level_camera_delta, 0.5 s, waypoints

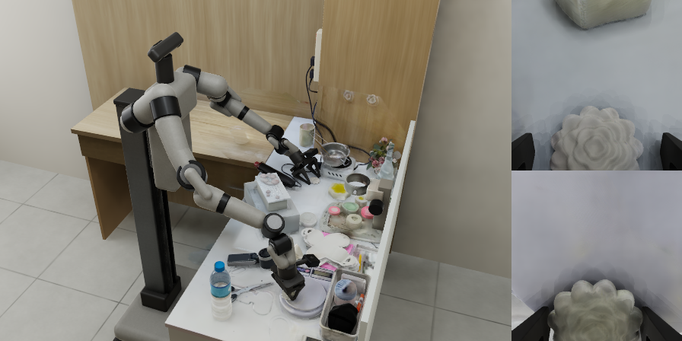R 105 1260 1164, 9 99 5, 50 0 -87, 48. L 244 1297 1836, 60 61 -52, -66 1 -75, 66. Camera 1310, 0 56 83, 100 0 0

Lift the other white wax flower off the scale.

R498485501500500500494 L499485498500500500501
